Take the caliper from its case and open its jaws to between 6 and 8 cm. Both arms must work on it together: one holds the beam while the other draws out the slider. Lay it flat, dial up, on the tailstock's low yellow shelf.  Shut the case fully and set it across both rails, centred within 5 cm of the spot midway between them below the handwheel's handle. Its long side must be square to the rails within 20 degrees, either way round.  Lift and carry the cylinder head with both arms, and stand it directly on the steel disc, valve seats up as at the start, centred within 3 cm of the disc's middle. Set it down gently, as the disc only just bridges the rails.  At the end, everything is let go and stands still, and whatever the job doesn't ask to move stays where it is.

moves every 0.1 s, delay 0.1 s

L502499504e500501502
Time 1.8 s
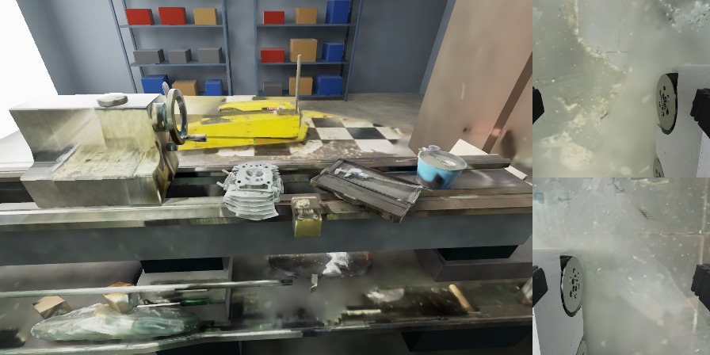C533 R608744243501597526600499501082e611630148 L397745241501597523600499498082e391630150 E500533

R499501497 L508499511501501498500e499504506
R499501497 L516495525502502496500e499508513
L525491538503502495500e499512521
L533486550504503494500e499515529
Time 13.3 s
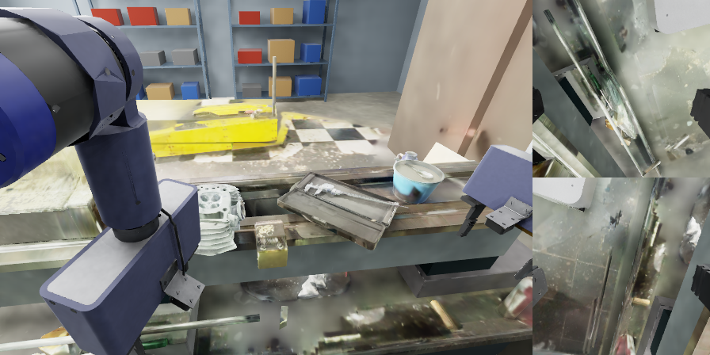C533 R592584320484599494466500594082e665531266 L470582295490599503473500404082e393526290 E500533

B518491494
B518491495
B518491495
B518492494
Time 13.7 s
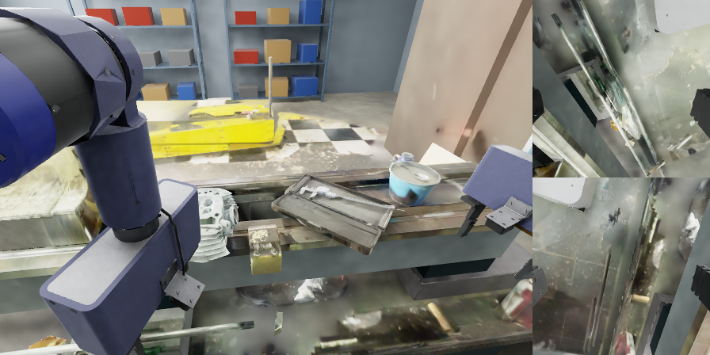C533 R592584320484599494466500594082e665531266 L470582295490599503473500404082e392526290 E500533

B517492495
B517492495
B517492495
B518492494
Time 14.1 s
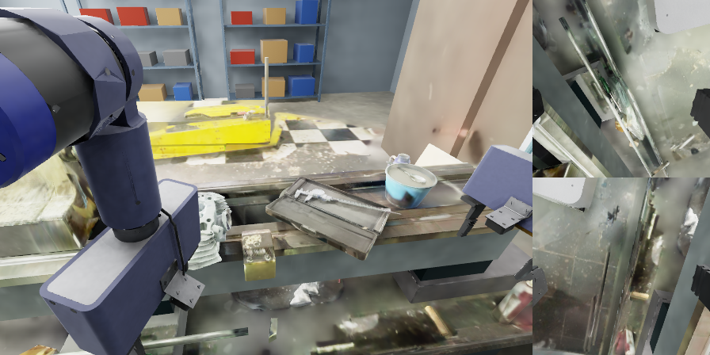C533 R592584320484599494466500594082e665531266 L470582295490599503473500404082e393526290 E500533

B518492494
B518492495
B518491495
B518491495
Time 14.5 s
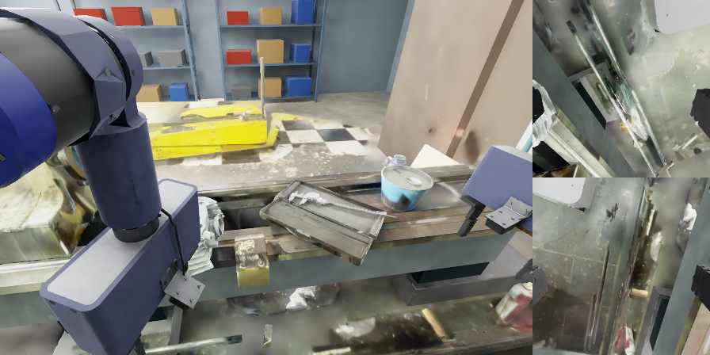C533 R592584320484599494466500594082e665531266 L470582295490599503473500404082e393526290 E500533

B518491495
B518492494
B517492494
B517492494
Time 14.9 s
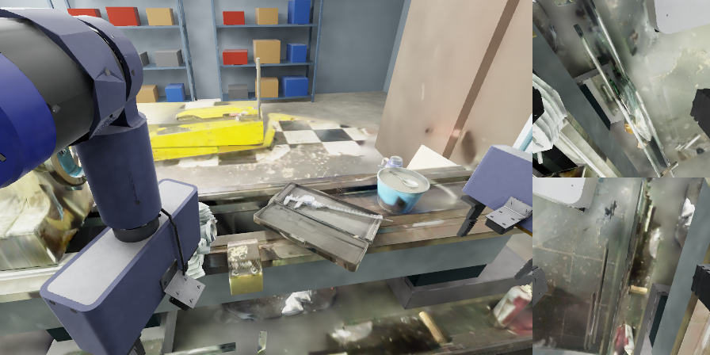C533 R592584320484599494466500594082e665531266 L470582295490599503473500404082e393526290 E500533

B517492495
B518492495
B518492495
B518492495
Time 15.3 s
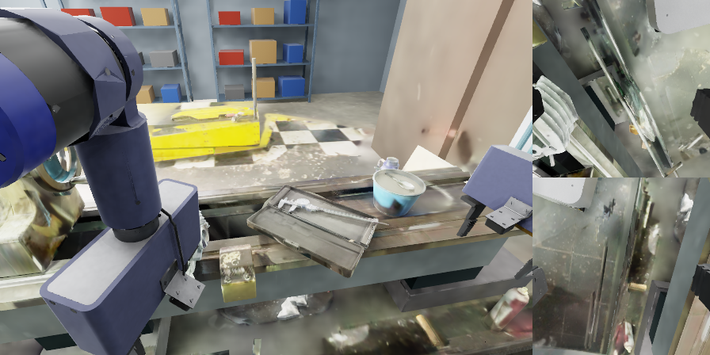C533 R592584320484599494466500594082e665531266 L470582295490599503473500404082e393526290 E500533

B518492495
B518492495
B518492494
B518491494
